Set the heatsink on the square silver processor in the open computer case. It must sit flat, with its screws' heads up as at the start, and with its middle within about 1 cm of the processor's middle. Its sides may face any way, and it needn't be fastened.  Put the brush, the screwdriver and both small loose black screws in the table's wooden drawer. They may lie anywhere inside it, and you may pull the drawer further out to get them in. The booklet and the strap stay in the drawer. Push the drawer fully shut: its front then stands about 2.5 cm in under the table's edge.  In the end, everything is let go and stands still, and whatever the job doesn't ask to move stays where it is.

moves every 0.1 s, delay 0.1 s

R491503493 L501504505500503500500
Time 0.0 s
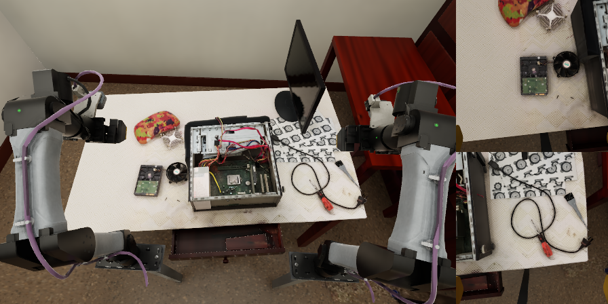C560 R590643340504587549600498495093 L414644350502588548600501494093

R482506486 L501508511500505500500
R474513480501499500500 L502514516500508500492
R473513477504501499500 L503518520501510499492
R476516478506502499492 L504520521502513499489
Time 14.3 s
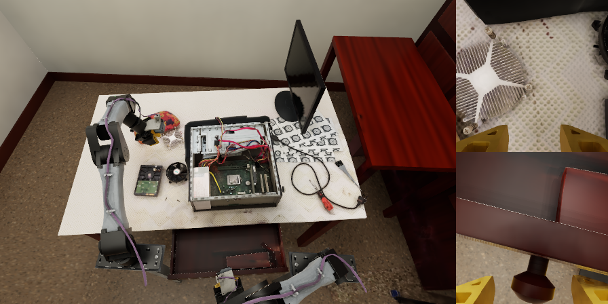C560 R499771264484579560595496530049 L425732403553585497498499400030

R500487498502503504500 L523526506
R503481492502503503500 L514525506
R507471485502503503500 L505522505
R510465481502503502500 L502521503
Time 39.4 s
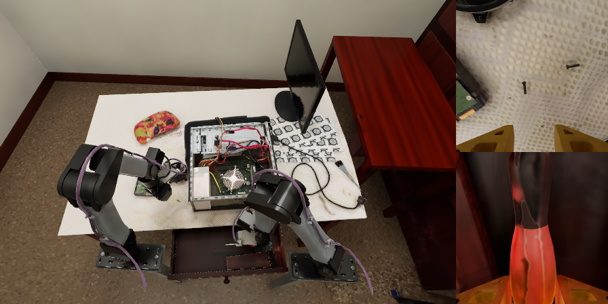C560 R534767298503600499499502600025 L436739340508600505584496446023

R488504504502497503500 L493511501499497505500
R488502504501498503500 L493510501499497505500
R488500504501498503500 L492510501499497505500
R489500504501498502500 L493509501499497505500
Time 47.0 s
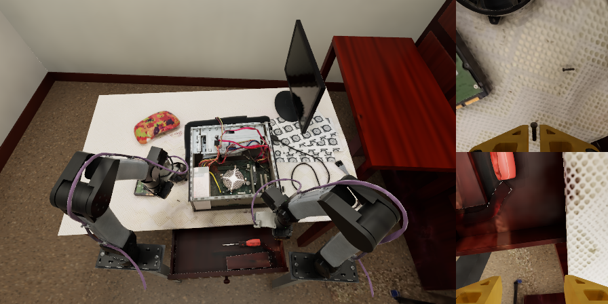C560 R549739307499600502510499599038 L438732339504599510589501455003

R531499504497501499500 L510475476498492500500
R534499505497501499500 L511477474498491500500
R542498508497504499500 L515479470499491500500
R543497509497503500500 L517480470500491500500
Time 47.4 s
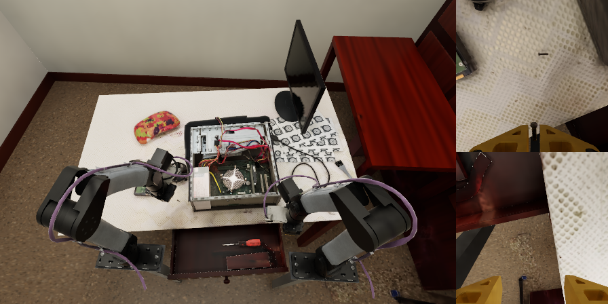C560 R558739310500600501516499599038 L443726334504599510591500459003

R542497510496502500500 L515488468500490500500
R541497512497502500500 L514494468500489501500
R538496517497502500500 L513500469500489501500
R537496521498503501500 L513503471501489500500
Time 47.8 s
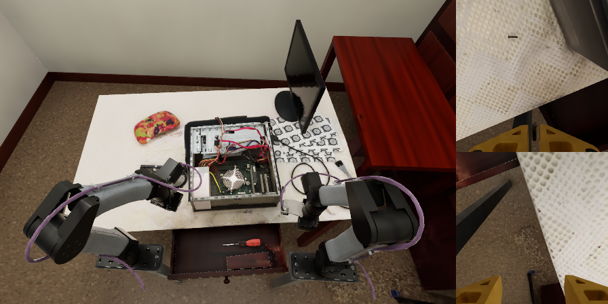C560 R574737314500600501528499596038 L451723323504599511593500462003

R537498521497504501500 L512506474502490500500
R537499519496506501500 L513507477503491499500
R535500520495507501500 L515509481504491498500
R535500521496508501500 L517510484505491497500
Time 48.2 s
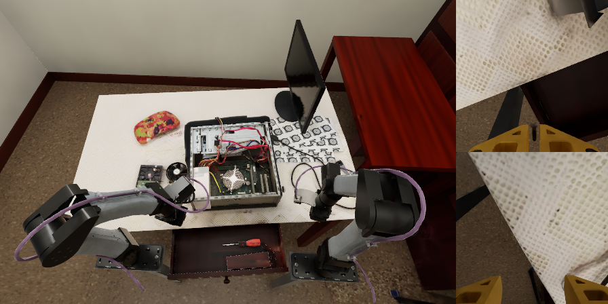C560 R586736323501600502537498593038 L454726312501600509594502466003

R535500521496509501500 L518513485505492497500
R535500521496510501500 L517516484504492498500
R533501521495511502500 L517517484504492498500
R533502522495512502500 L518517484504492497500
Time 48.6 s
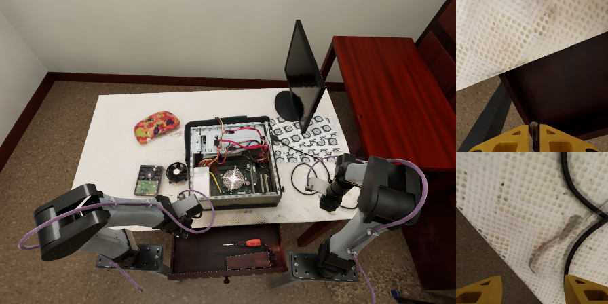C560 R598735332501600503547497588038 L458732304500599511595503468003

R532502522495513502500 L519517485504492496500
R531503522495515502500 L519518485504493496500
R530503522495517502500 L518520486504493496500
R530504522495518503500 L518521486504493496500
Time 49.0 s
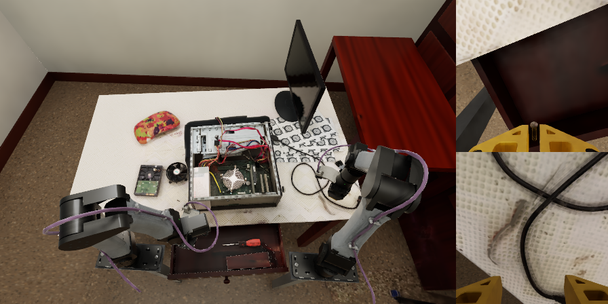C560 R608733343502600503556496583038 L463739296499599512595504470003

R529505522495519503500 L516523488504493496500
R529505522495520503500 L516524489504493495500
R529506522495520503500 L515526492504494495500
R529506522495520503500 L514528494504494495500
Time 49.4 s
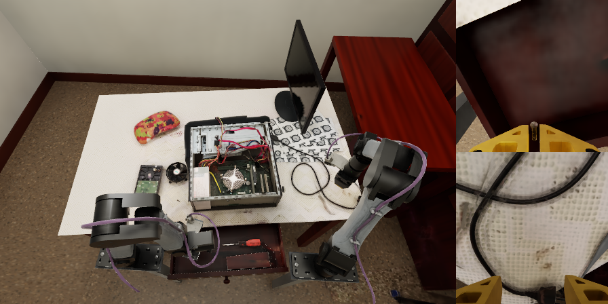C560 R618732354502600504568496573038 L465747290498599513596505472003

R529508521495521503500 L513529497503495495500
R528509518494520504500 L514528499503495494500
R519510508494516504500 L516518502503496493500
R517512504494515504500 L518515503503497493500
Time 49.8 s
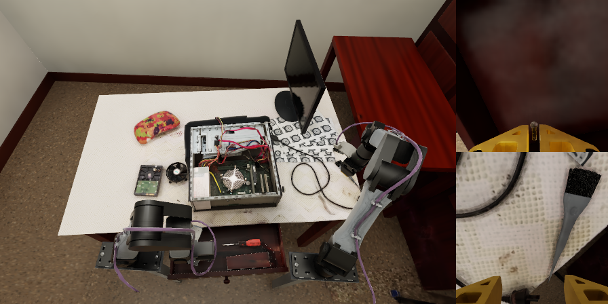C560 R627731365503600505579495561038 L463758287496599514597507476003

R514514502494514504500 L518513504503498493500
R516515505494513503500 L513514503503499495500
R516516504495512503500 L509512503503499497500
R511515498495509503500 L510507503502499497500
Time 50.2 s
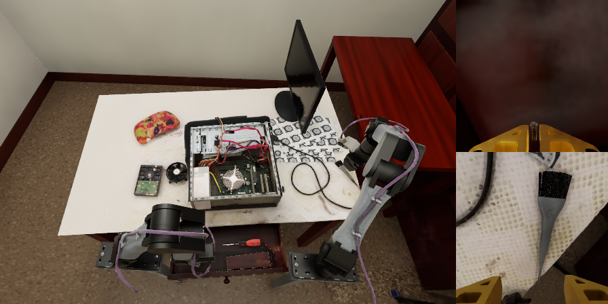C560 R631731370502600504585496553038 L465763287499599515597504477003

R510517495495508503500 L510506504502499497500
R509519493495507503500 L509506504502499497500
R510521495496507503500 L506508504502499498500
R510521495496507502500 L505508504
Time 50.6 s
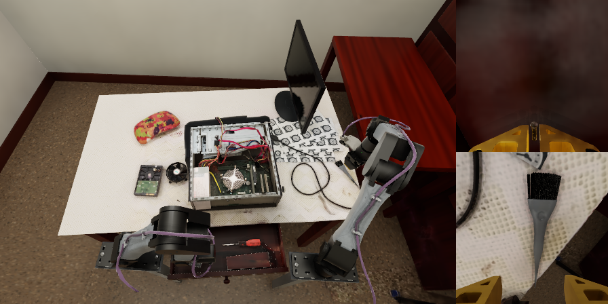C560 R633733371502600503587497549038 L466765287501599515597503478003

R510521496496507502500 L506507504
R510520497497507502500 L506507503502499498500
R509518496497506502500 L506505503
R508516494497505502500 L506503504
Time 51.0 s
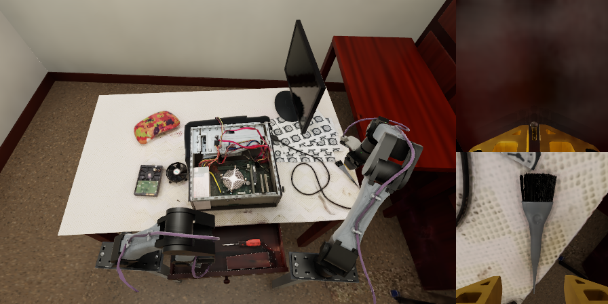C560 R634735372501600502588498547038 L465767287501599515598503478003

R508514495497504502500 L506500504
R507514495497504502500 L505500504
R507514495497504502500 L504500503
R506515493497504502500 L504500503
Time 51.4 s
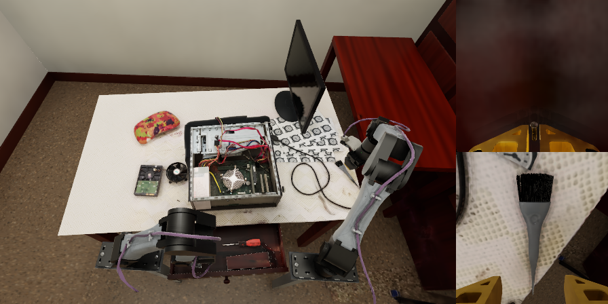C560 R635735372502600502589498546038 L466768287502599515598502478003

R504513493497504502500 L503500503
R502507495498502501500 L501500502
hold
R500499502
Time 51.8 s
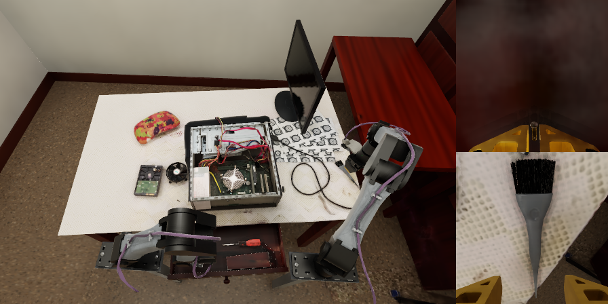C560 R636739370500600499590501543038 L467768288503599517598501478003

R500499502
hold
hold
hold
R499510500 L499500500500500501515
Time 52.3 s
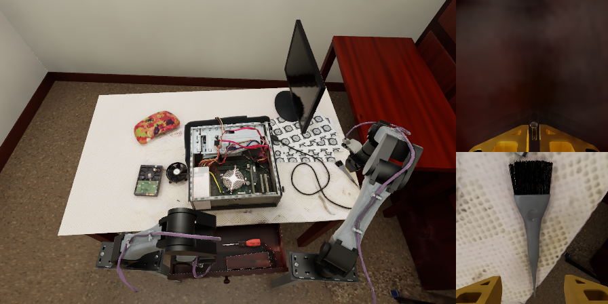C560 R636739370500600499590500543039 L467768288503599517598501479003

R499519500 L499499500500500501515
R500529501 L498499500500500501509
R501535502 L497498500
R501532503 L498490500
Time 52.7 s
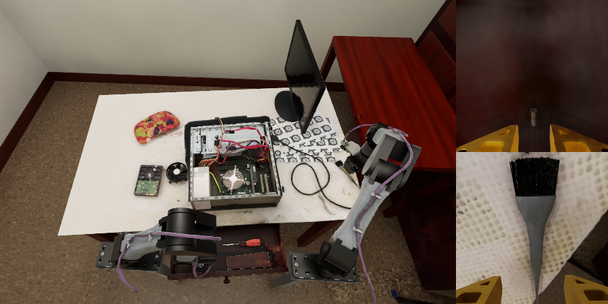C560 R636742370499600498590502543039 L468768288503599517598501479017

R502526504 L499481500
R502519505503499498500 L502467500
R502516504503499499500 L504458500
R501514502 L498464500
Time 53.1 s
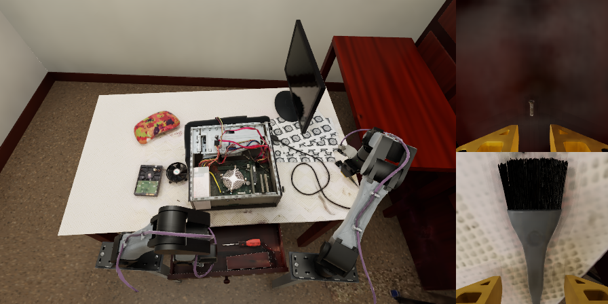C560 R636750370499600498590502543039 L469762288503598517598500479017

R500511501 L492470500
R500508501 L487476499500500505500
R500507501 L488477499500500504500
R500507500 L493479500
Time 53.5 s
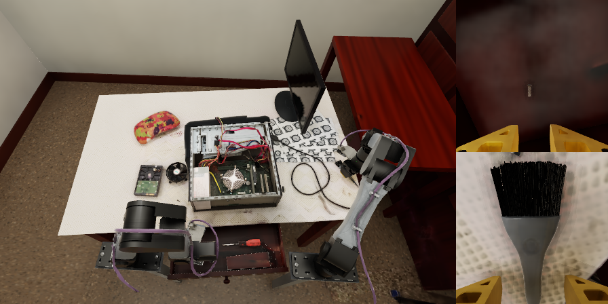C560 R636752370499600498590501543039 L469753288503598517598500479017

R499507500 L493483500
R499507499 L493489500
R499505498 L494490500
R499503499 L496489500
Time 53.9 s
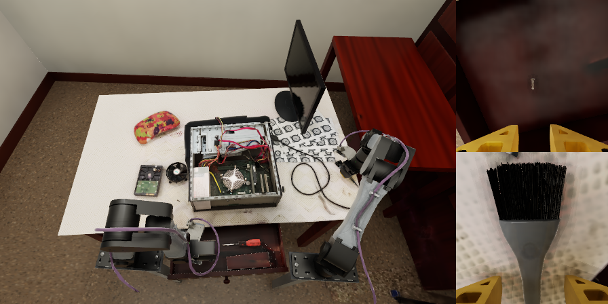C560 R636753370500600499590500543039 L468749288502599517598502479017

L499487500
L500486500
L500487500
R500499501500499500495 L500490500
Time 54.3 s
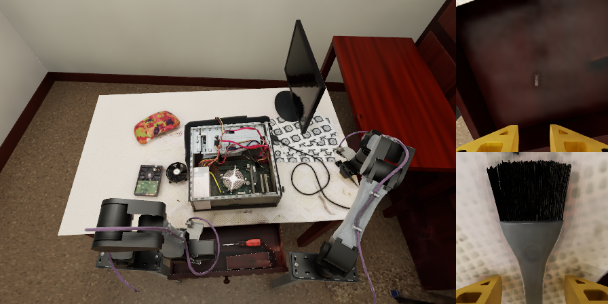C560 R636754370500600499590500543039 L467747288501599517598503479017

R500499501500499500495 L501493500
R500499500500499500490 L502494500
R500499500500499500490 L503495500
R500499500500499500490 L504495500
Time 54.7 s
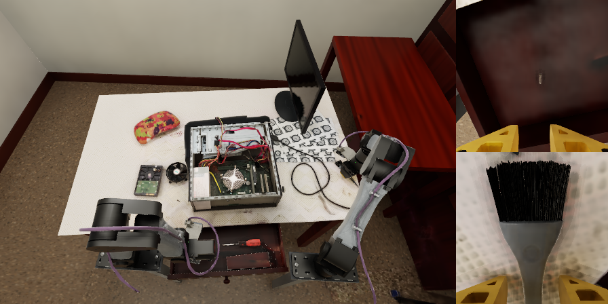C560 R636754370500600499590500543029 L466746288500599517598504479017

R500499500500500500490 L504495500
R499499500500500500490 L504495500
R500499500500500500491 L502497500
R500500500500500500492
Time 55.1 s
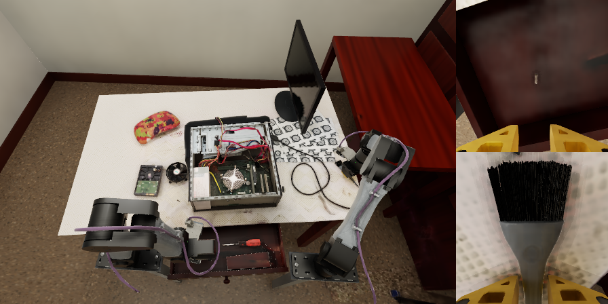C560 R636754370500600499590500543015 L467744288502599517598502479017

R500499500500500500493
R500499500500500500494
R500499500500500500495
R500500500500500500505
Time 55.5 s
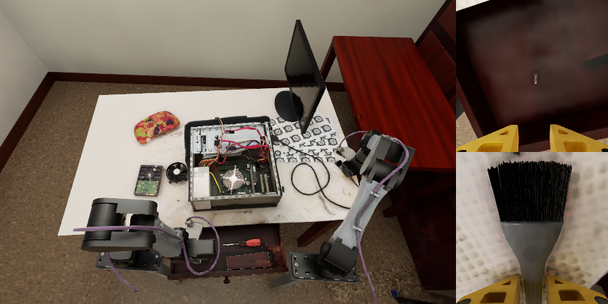C560 R636754370500600499590500543014 L467744288502598517598502479017

hold
hold
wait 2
R498487499500498500500 L499496501500499500500
R496475499500496500500 L499492502499497500500
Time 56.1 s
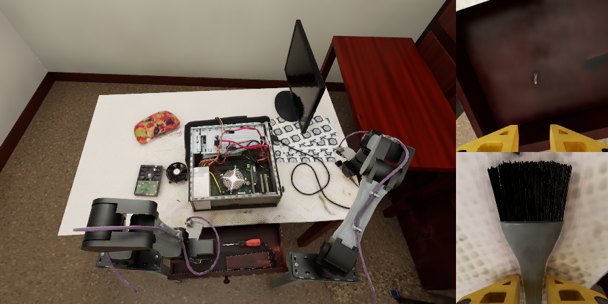C560 R636754370500600499590500543014 L467744288502598517598502479017

R489465491500491500500 L499488503499496500500
R481455484500487500500 L499487503499495501500
R485455489501488499500 L499491503498495501500
R484458492504487498500 L500490505498494501500
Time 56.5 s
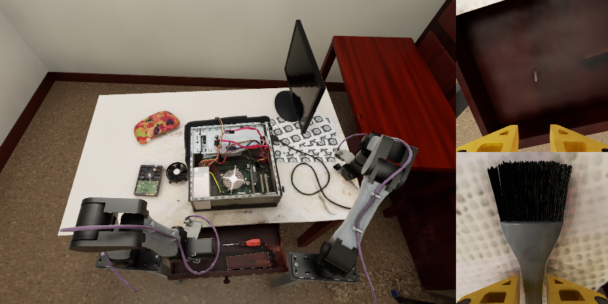C560 R632750364498600496587504549014 L467741288502598517598501480017

R478467488504485498500 L503487507498493500500
R470477479503482499500 L505484508497491499500
R471480482504481498500 L505482510496490499500
R474482487507481497500 L503483510496489500500
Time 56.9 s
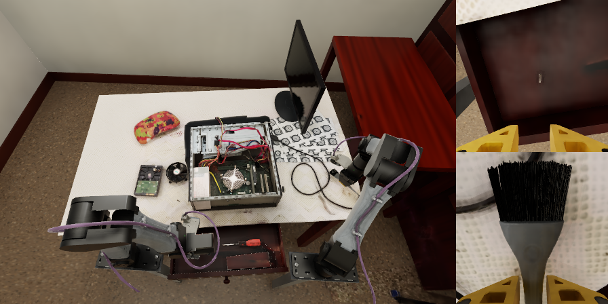C560 R624745355496600493580507560014 L466738291500599517599502487017

R476482489508482496500 L501484509495489500500
R476482488509482496500 L500486508494490500500
R476483489509482496500 L500488509494490500500
R476485488509482497500 L501489510494490499500
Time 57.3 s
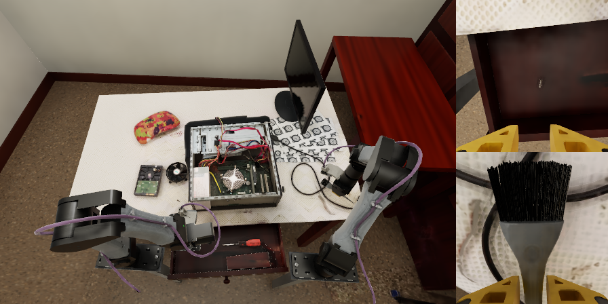C560 R614744344496600493568508573014 L465733295498599516600502498017

R476486489508482497500 L502489510494490499500
R476487488508482497500 L503489511494490498500
R475488487508482497500 L503490512494490497500
R474489486507483497500 L503491512494491497500
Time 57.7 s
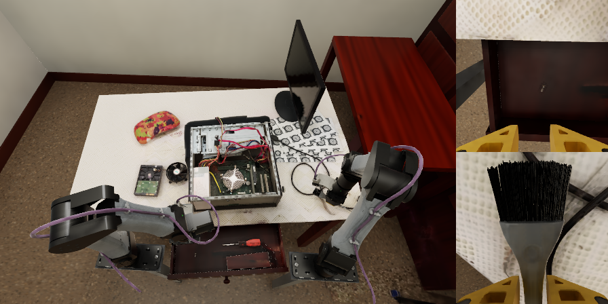C560 R604744335497600493555507583014 L464731299496599513599503510017

R473490486507483498500 L503492512495491497500
R472490488507484498500 L504492512495492497500
R472491487507484498500 L504492513495492496500
R470492488507485498500 L503493513495492496500
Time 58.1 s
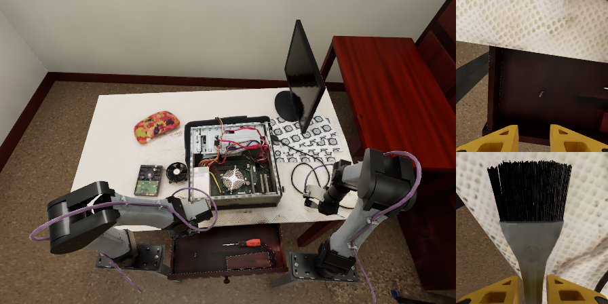C560 R594743325498600494540506592014 L462729303495599510598503522017

R469493488507486498500 L502494513495492496500
R468494489506487499500 L503495513495493496500
R467495489506489499500 L503495514495493496500
R466496490506491499500 L503495514495493495500
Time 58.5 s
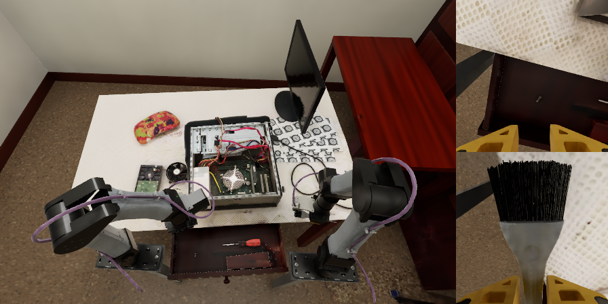C560 R583743317499600495523505597014 L460729308495600507594503533017

R464496490506493499500 L502497513495493496500
R464497491506496500500 L501498512495492496500
R463497492506497500500 L501499513495492496500
R462498493506499501500 L500500513495492496500
